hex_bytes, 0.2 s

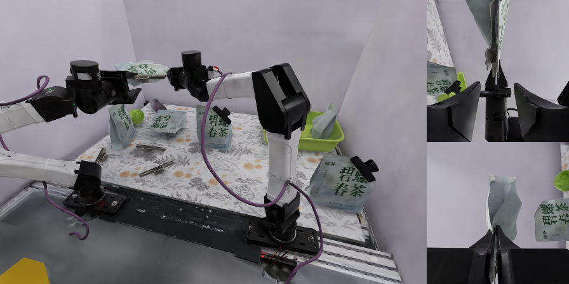R -162 229 775, -40 5 92, 1 100 -5, 0. L -257 223 657, 12 6 99, -2 -100 6, 47. Camera 576, 0 57 82, 100 1 0

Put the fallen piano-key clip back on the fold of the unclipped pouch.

800800800800800800FFF8887917928578B487C7CE
